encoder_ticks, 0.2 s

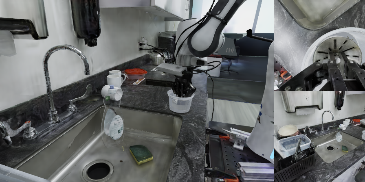R joints -2 -14 -20 -166 -8 152 113, 324 -111 180, -1 2 -100, 79 -62 -2, 11. Camera 263 647 487, 32 -89 -33, -94 -34 0
2023,1889,1826,160,1961,3779,3328,11

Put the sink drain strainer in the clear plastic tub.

2025,1916,1823,184,1965,3784,3330,0
